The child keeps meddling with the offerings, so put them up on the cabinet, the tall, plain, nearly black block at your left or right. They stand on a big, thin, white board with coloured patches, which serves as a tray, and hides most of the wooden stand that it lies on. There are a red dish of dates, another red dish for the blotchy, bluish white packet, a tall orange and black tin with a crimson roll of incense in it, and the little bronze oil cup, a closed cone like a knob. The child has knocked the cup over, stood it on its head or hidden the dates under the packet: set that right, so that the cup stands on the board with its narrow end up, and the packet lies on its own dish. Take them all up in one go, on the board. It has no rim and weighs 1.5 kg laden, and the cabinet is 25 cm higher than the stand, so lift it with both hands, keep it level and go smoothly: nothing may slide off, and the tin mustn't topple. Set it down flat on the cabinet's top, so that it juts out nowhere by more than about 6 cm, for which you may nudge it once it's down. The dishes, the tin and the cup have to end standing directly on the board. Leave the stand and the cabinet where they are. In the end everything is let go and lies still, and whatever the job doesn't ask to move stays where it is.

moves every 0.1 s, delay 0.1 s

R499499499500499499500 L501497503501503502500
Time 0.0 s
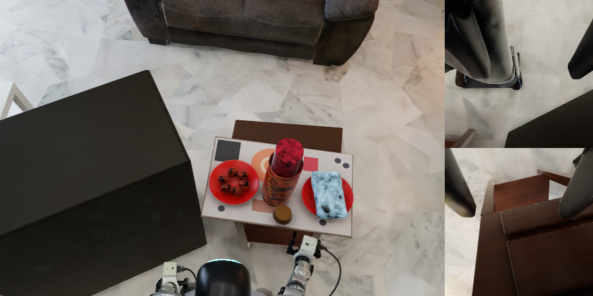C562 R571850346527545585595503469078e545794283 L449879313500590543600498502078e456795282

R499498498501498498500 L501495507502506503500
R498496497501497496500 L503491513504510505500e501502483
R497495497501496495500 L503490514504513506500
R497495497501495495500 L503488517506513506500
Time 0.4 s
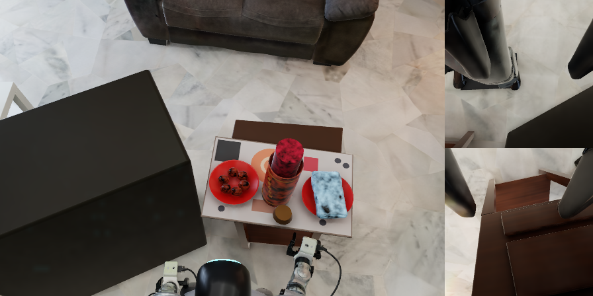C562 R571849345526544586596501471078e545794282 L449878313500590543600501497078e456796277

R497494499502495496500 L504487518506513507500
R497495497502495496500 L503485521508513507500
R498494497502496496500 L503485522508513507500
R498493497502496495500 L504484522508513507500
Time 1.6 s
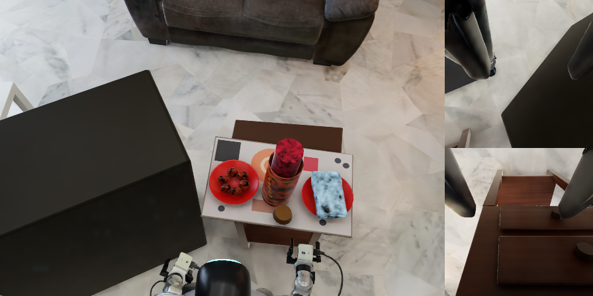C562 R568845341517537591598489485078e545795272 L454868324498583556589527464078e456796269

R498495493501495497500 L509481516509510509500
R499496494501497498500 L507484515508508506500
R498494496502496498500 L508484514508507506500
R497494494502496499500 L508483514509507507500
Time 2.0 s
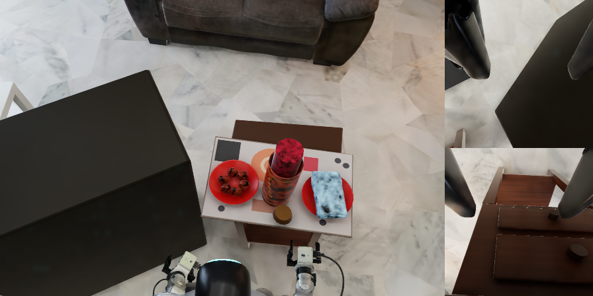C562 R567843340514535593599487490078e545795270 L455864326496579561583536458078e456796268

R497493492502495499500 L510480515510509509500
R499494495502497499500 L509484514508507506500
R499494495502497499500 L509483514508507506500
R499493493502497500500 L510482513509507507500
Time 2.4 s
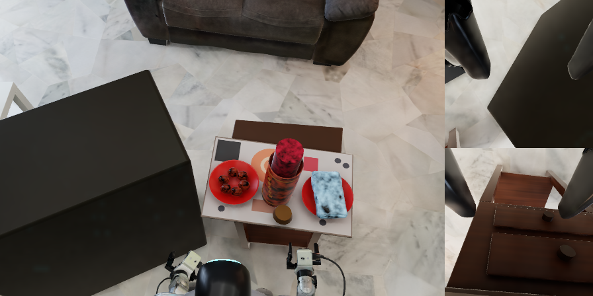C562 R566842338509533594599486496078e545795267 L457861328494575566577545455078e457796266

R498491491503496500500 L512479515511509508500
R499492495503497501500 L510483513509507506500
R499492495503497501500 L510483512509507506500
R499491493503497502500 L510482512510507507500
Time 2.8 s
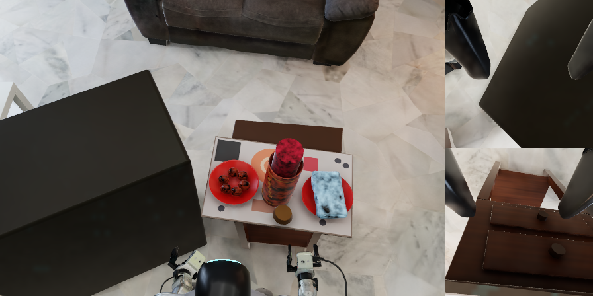C562 R564840336504531595599487500078e545795265 L460857331493570571569554453078e457795265

R498490491503497502500 L513480513511509507500
R500492494503498501500 L510483512509507505500
R499491495503498501500 L511483512509507505500
R499490494503498502500 L511482512510508506500
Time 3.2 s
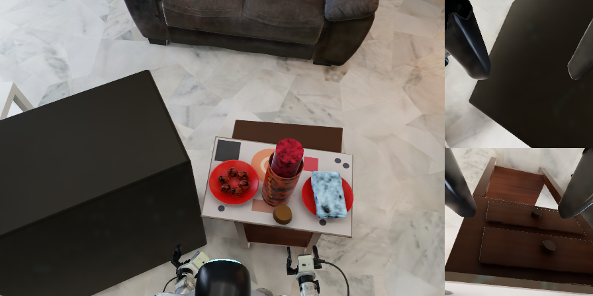C562 R563837334499528596599489504078e545794262 L462853333493564576562563452078e457795265

R498487493503497503500 L512480513512509507500
R497486494503497503500 L513479513513510506500
R497485495504497503500 L514478513513510506500
R497485496504497503500 L515478513513510506500
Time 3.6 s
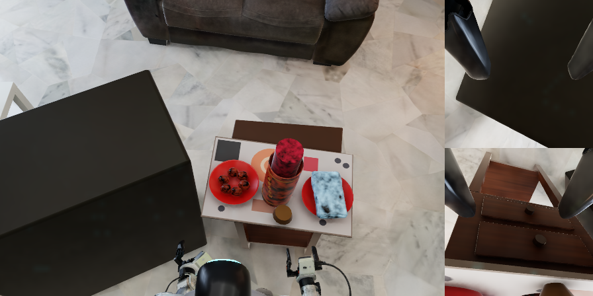C562 R561833332494525597599492508078e545793258 L464849335494557582552572454078e457795265

R496485497503497504500 L515478513513510505500
R496484497503498504500 L515479513514510505500
R496483498503498504500 L515479513514510505500
R496482500504498504500 L516480512513510505500
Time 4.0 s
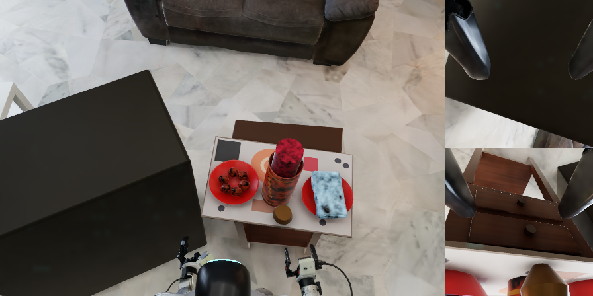C562 R559828332489520597599495513078e545792256 L467844338498546589542581458078e456795265

R495483502504497504500 L515480512513509505500
R496484503503498504500 L515480512514509505500
R496487504503498504500 L515480511514509506500
R495488504503498505500 L516480510514510506500
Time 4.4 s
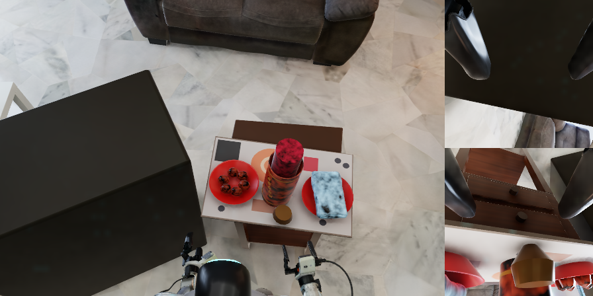C562 R556822333484515598599499517078e545792254 L471840340503535593532588466078e456795267

R496491504502498505500 L516481510513509506500
R497492504502499505500 L515481509512509505500
R498494505501499504500 L514482508512508505500
R498495505502499504500 L514482508511507505500
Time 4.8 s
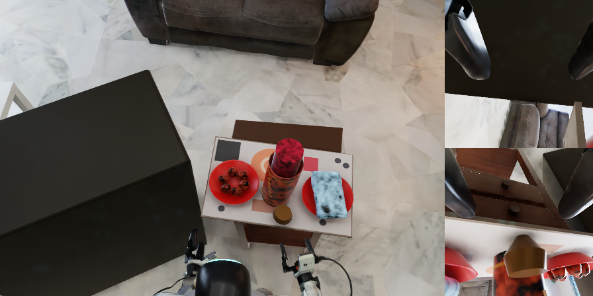C562 R554820335480512597598505519078e545792254 L474836343508525597522594474078e456796269

R498496504501499504500 L513485507510506504500
R500498503501500504500 L512485507509505504500
R500500502501500504500 L511486506509505504500
R500499503501501504500 L511486506509505503500
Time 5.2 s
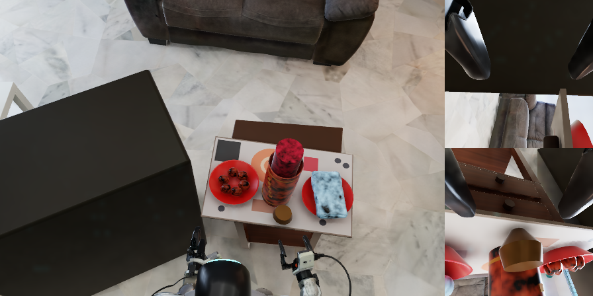C562 R552819336478510597597508522078e545792256 L476833344512517598514597481078e456796270

R500499502501501503500 L511487505508505503500
R500499502501501503500 L511487505507505502500
R501499502 L510487505507504502500
R501500501500501503500 L509488505506504501500
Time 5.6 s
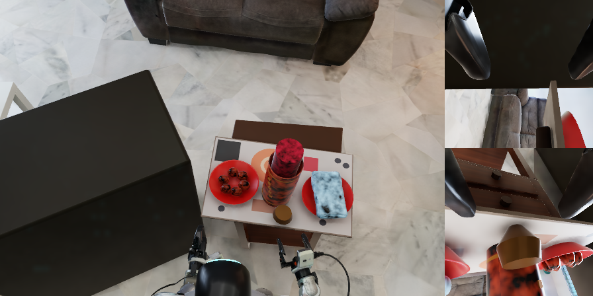C562 R551818338477508597597511522078e545793257 L478831345514512598509599486078e456796271

L508489504506503502500
R501500501500500503500 L509489504506504501500
L508489505506503502500
R501500501 L508489505505503501500
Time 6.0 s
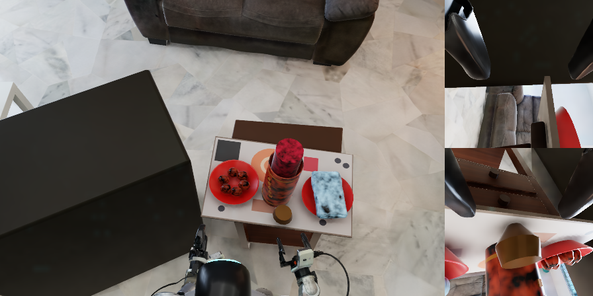C562 R551818338476507597597513523078e545793257 L479829346516509598506599490078e456796272

R501500500500501502500 L508489504505503501500
R501500501 L508489504505504501500
R501500501501501502500 L508489504506504501500
L509489504506504501500
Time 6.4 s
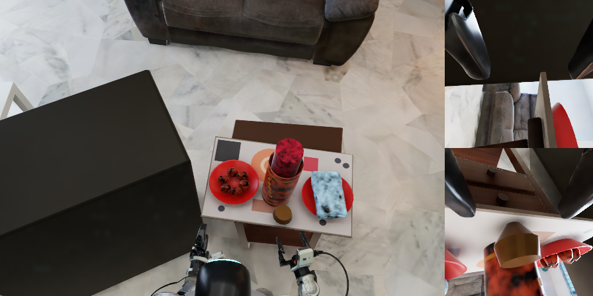C562 R551818339476507597596514523078e545793258 L480828346517507598504600492078e456796273

R501500500501501502500 L508490504505503501500
R502499501 L508489504505503501500
R502499501501501503500 L508489504506503501500
R502500501 L509489504506503501500
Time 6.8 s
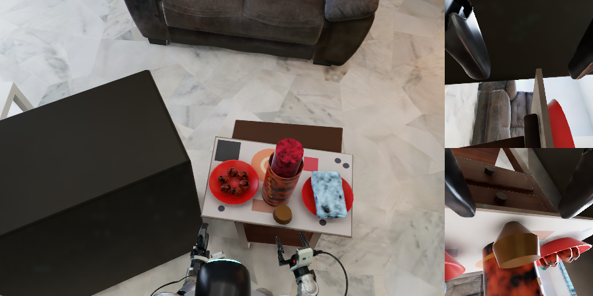C562 R550819340476505597596516523078e545794259 L481827347519505598501600495078e456796273

L508490503505503501500
R502500500 L507491503503503500500
R502499499 L506492503503502499500
R503499499 L506492503503502499500
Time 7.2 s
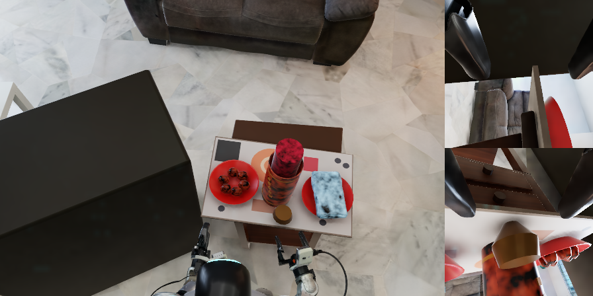C562 R550819340475505597596517523078e545794259 L482827347520503598499600497078e457796274

R503499499 L505492503503502499500
R503499499 L505492503503502499500
R503499499 L504493502503502499500
R502499499 L503495501
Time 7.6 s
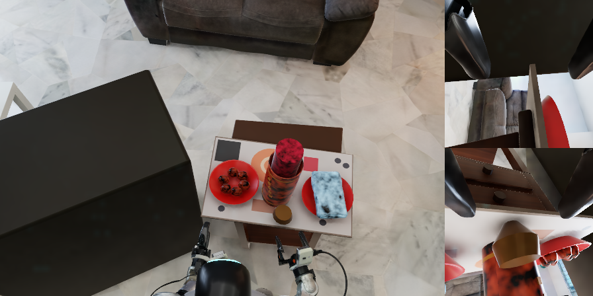C562 R550819340476505597596517523078e545794259 L482826347520502598499600498078e457796274

L502497501
L501498500
L500499500
hold
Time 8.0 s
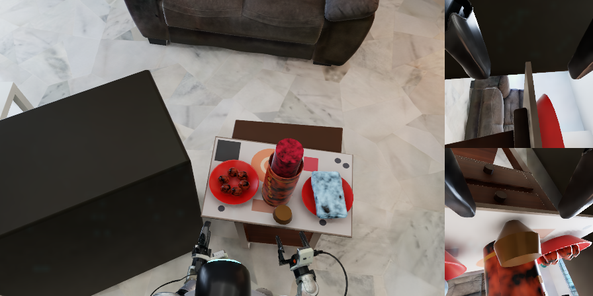C562 R550818340476504597596517523078e544794259 L483825348521500598500600500078e457796274

hold
hold
R499499505498498500500
R498498511497497499500
R496496521496495498500
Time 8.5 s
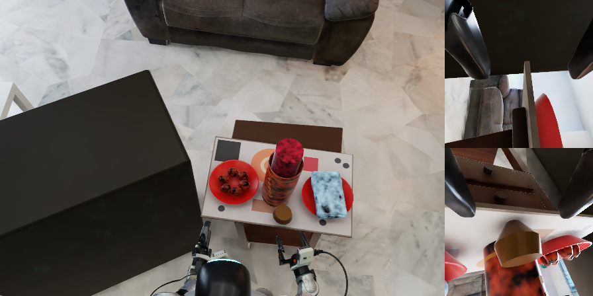C562 R551818340476506597596518523078e545794260 L483824348521500598500600500078e457796274

R493495527495493498500
R492498527495494498500
R492502523497497499500
R493504519
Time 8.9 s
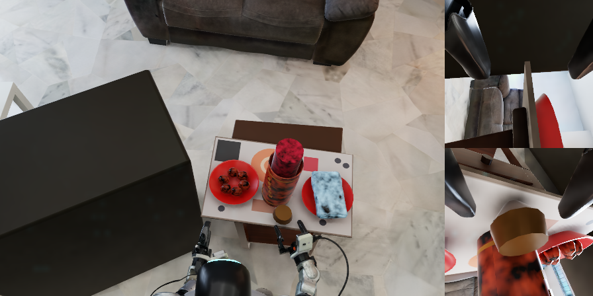C562 R549816349470509595594518528078e548794265 L483825348521500598500600500078e457796274

R496504511
R496503509
R496502509
R495502511
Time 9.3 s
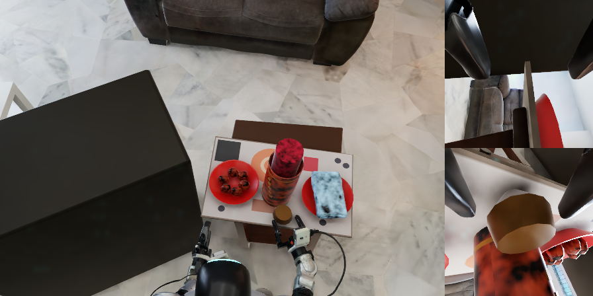C562 R548817353471510595595518527078e548794269 L483825348521500598500600500078e457796274

R496502510
R495501510
R496501509
R495500509
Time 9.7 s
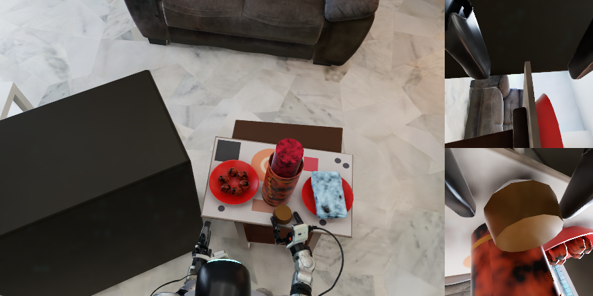C562 R547818356471511595595518527078e547794272 L483825348521500598500600500078e457796274

R497500506
R497499504
R498499502
R497498503
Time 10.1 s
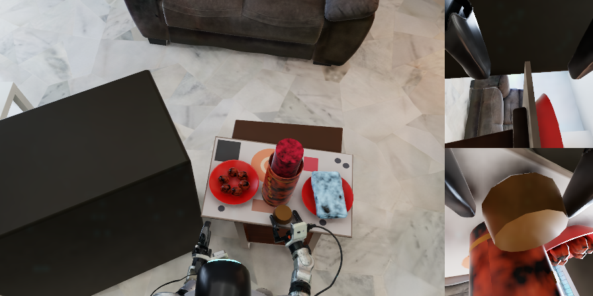C562 R546818358471511595595518527078e547794274 L483825348521500598500600500078e457796274

R497498503
R497498502
R499499501
hold
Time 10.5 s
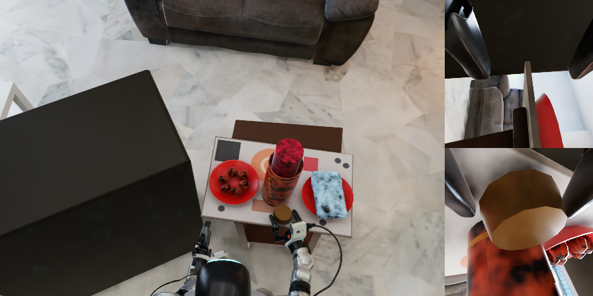C562 R546818358470511595594518528078e547794274 L483825348521500598500600500078e457796274

hold
hold
hold
R500500501500499500462
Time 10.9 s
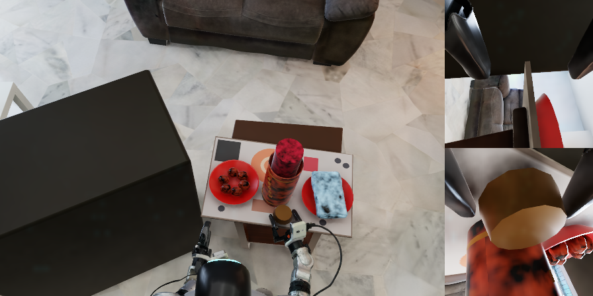C562 R546818358470511595594517528078e547794274 L483825348521500598500600500078e457796274

R500500500499499500462
R500500500499500500475
R500500500500500500476
R500500500500500500476
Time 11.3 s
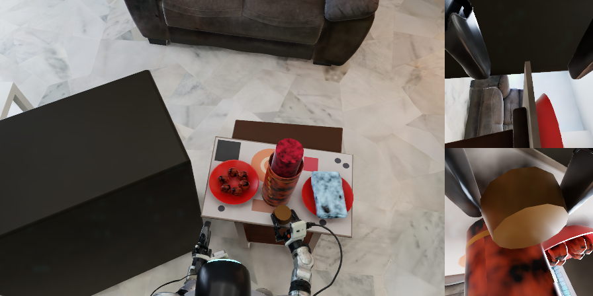C562 R546818358469512594594517529065e547794274 L483825348521500598500600500078e457796274

hold
hold
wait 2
R502492495502501496490
R505484491504503492490
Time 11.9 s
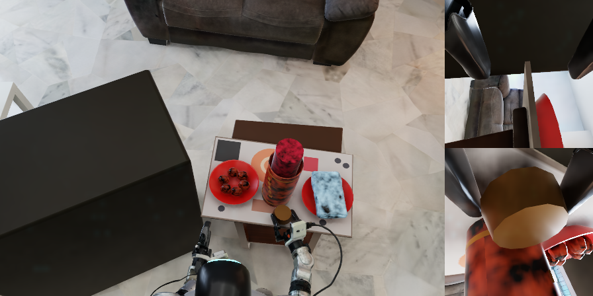C562 R546818358470512595594517528065e548794274 L483825348521500598500600500078e457796274

R506476489508504486490
R505471491511505482490
R503478495513502470490
R501485499513498459490
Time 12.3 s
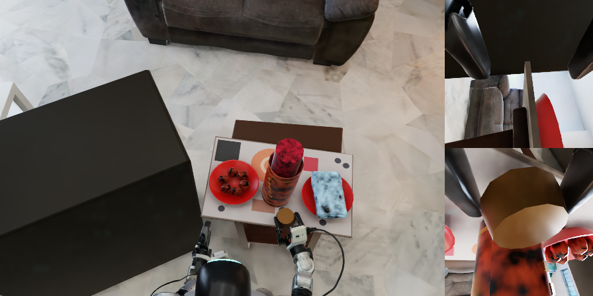C562 R548812354476510597597499524065e548794268 L483825348521500598500600500078e457796274

R499493501513496453490
R498498500512496451490
R497498500512496452490
R497498500512496451490
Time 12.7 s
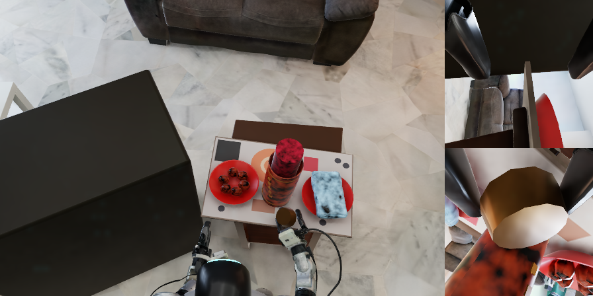C562 R549810354477509597580446524065e551793267 L483825348521500598500600500078e457796274

R498498500512496452490
R498498500512496452490
R499497500512496452490
R500497500512497451490
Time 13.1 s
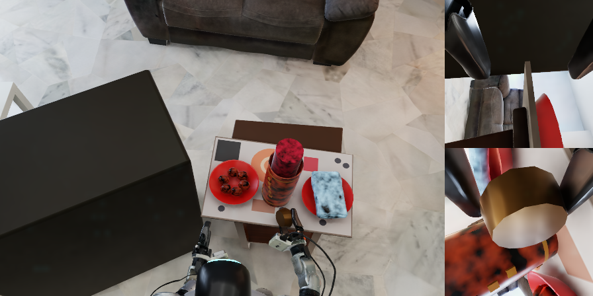C562 R548810354477508597535408516065e554791267 L483825348521500598500600500078e457796274

R501498500512497451490
R501498500512497451490
R501498500512497451490
R501498500512498451490
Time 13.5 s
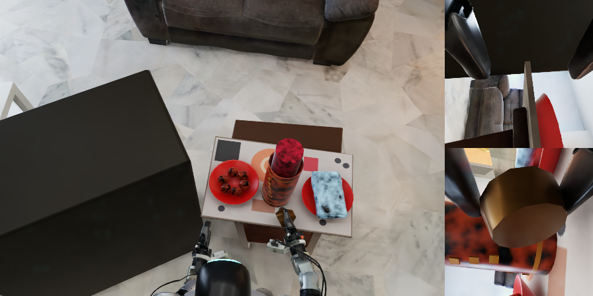C562 R547810354476508597478402503065e556790267 L483825348521500598500600500078e457796274

R501497500512498451490
R501497500512497451490
R502496500513497451490
R502497500513497451490e532477518
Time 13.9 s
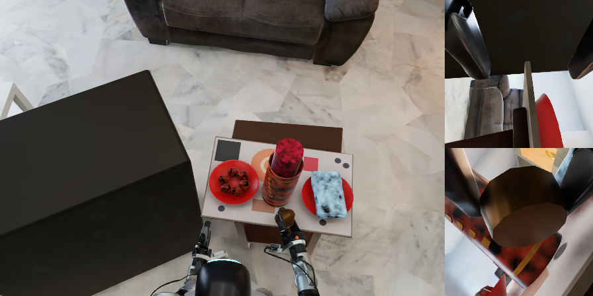C562 R547810354476509597429431489065e558789267 L483825348521500598500600500078e457796274

R508504504511501462490
R510512505509504475490
R511516505506506486490
R513513504504505489490
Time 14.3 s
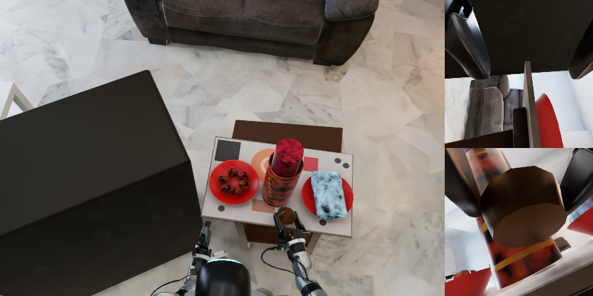C562 R548811356479506598407467482065e564785274 L483825348521500598500600500078e457796274

R511510504503503492490
R510507504503502493490
R510505504503502494490
R509505503503502494490e497500513
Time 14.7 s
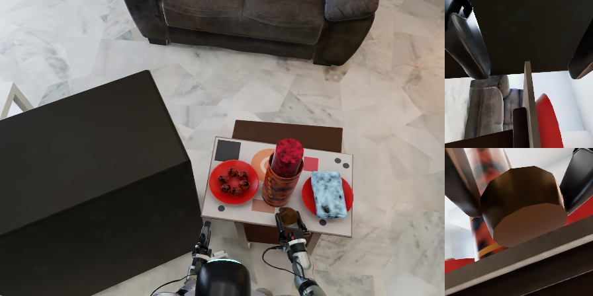C562 R550815357482505598404475484065e561787278 L483825348521500598500600500078e457796274

R508503503502502496490e499498512
R509504502501502497490
R508506500501502497490
R507503502502502497490
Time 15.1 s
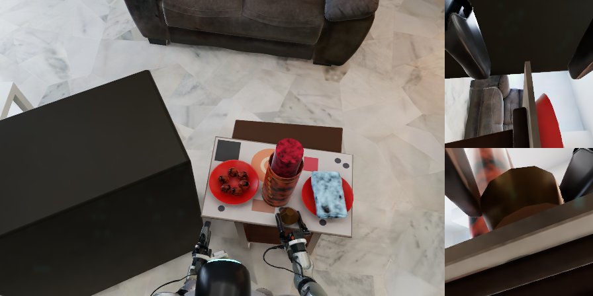C562 R551817358482504598404479483065e560787281 L483825348521500598500600500078e457796274

R507502501
R507501501
R507501500
R507501500
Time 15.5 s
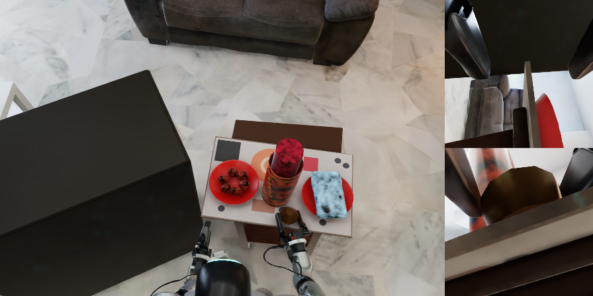C562 R551817358482502598403481483065e558788282 L483825348521500598500600500078e457796274

R506501500
R506501500
R505501500
R503501500
R502501500
hold
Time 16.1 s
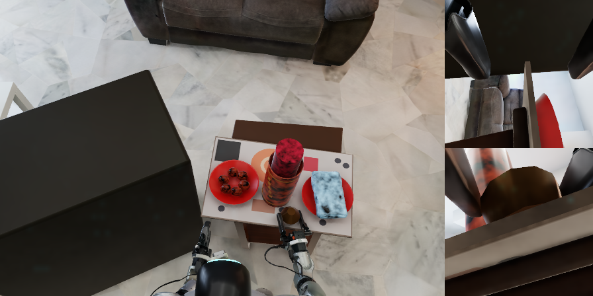C562 R552817358483502599403482484065e559788282 L483825348521500598500600500078e457796274

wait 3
R500501500499500500514
R500501500499500501513
R499500500500500501511
R496497500
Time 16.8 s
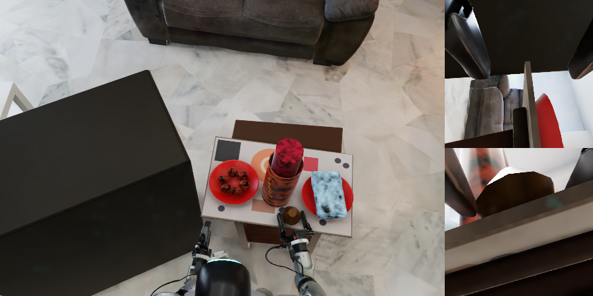C562 R553818358485504599403482486076e559787282 L483825348521500598500600500078e457796274

R497497500
R498498500
hold
R501500491
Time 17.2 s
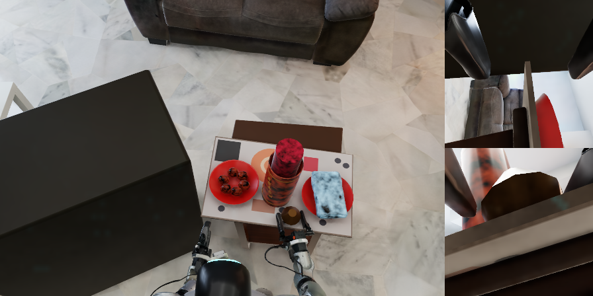C562 R552818358485503599403481486077e559787282 L483825348521500598500600500078e457796274

R502500483
R504497472500500502500
R503494466501500504500
R502494474502500504500
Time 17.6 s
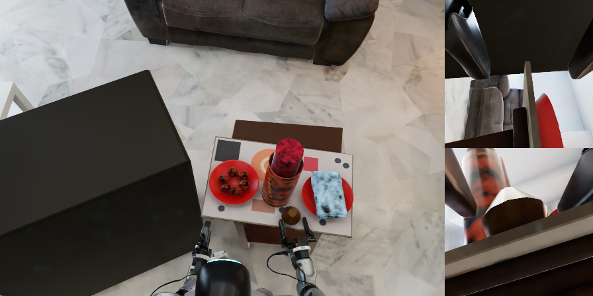C562 R555818351486504599403480487077e562786277 L483825348521500598500600500078e457796274

R502490484502501510500e510492493
R506488488502503516500e511490495
R508491485500504521500
R507494485499505523500
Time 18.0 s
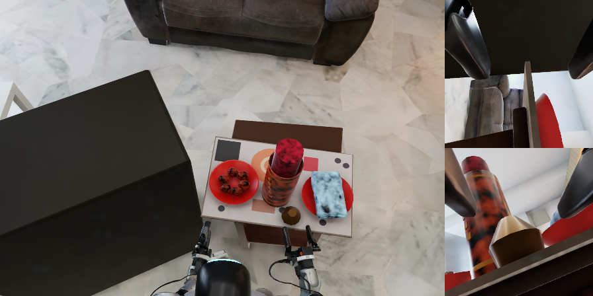C562 R556815344487500599406468488077e566783272 L483825348521500598500600500078e457796274

R508496487499505523500
R508497489499505523500
R508502490499504523500
R507504490498503523500
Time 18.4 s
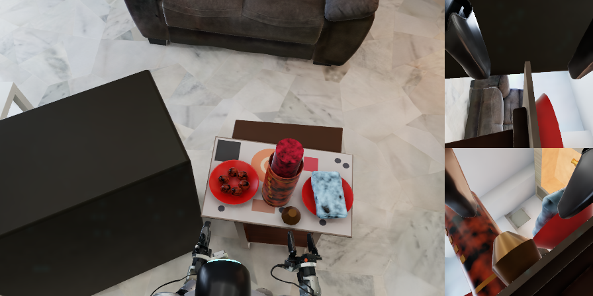C562 R559814339493500600417444494077e567782267 L483825348521500598500600500078e457796274

R508508491498503523500
R507509493498502523500
R509511495499502523500
R510512496499502523500
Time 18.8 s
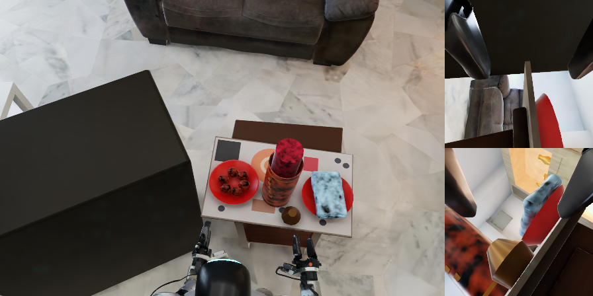C562 R561816337496500600435424497077e567782264 L483825348521500598500600500078e457796274

R510513497499502524500
R511512498499502523500
R510511499499502523500
R510510500500503523500
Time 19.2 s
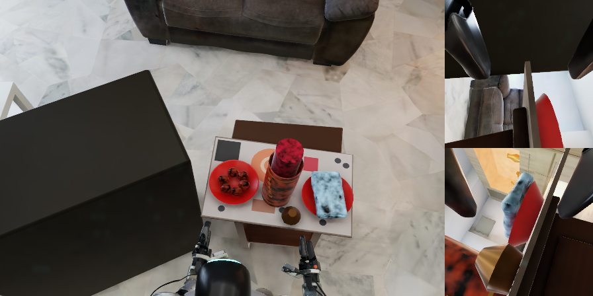C562 R565820336498501600458409500077e566783265 L483825348521500598500600500078e457796274

R507507500500502516500
R506506500500503514500
R506506501500503514500
R507506501500503515500
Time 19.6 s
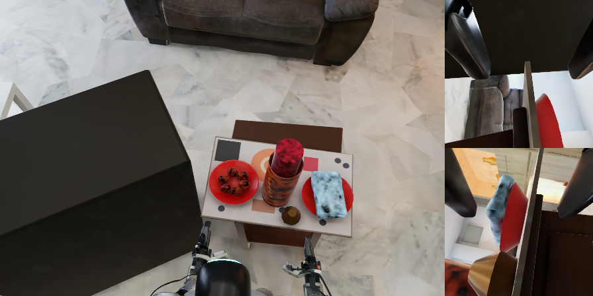C562 R567822336500501600477403501077e565784266 L483825348521500598500600500078e457796274

R507506501500503515500
R507506500500504516500
R506506500500504515500
R504504500500502510500
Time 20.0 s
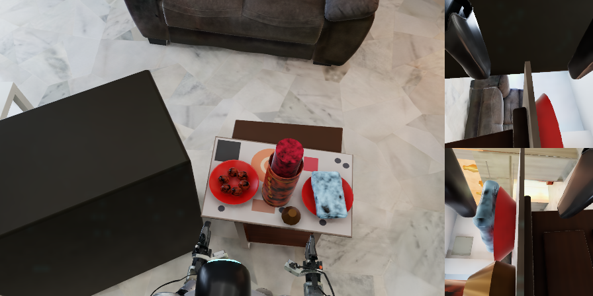C562 R569824337504502600493400502077e564785267 L483825348521500598500600500078e457796274

R503502500500501505500
hold
hold
hold
